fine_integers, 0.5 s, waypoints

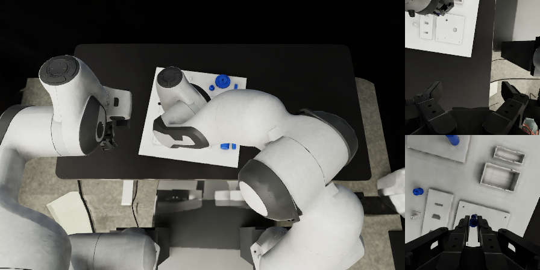R 442 94 89, -1 0 -100, -100 -10 1, 11. L 329 255 327, 0 -1 -100, -100 -2 0, 85. Camera 62 6 1108, 31 0 -95, 0 -100 0
44239,9445,8927,23268,-21057,-73,1138,32910,25461,32750,22369,-22032,104,8494

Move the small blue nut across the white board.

43816,10394,7038,23236,-21080,4,21,32910,25461,32750,22369,-22032,104,8494
